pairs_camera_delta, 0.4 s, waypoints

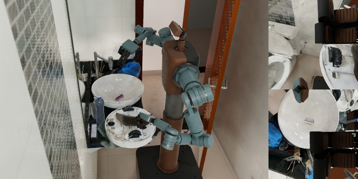R -50 -213 2004, -15 69 71, 85 -27 44, 109, tips -77 -54 120, -108 -177 112, -84 -189 108, -14 -81 61, 5 -92 53. L 70 263 1639, -30 94 15, -75 -33 58, 147, tips -80 47 121, -119 211 86, -92 221 83, -12 82 60, 8 92 53. Camera 1307, 0 -83 -56

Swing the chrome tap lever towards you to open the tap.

R: position x=-42 y=-13 z=-16 rotation rx=+0.0 ry=-0.5 rz=+0.4 grip=+3 thumb thumb_x=+0 thumb_y=+0 thumb_z=+0 ring ring_x=+0 ring_y=+0 ring_z=+1 little little_x=+0 little_y=+0 little_z=+1 | L: position x=+0 y=+0 z=+0 grip=-1 thumb thumb_x=+0 thumb_y=+0 thumb_z=+0 index index_x=+0 index_y=+0 index_z=+0 middle middle_x=+0 middle_y=+0 middle_z=+0 ring ring_x=+0 ring_y=+0 ring_z=+1 little little_x=+0 little_y=+0 little_z=+0
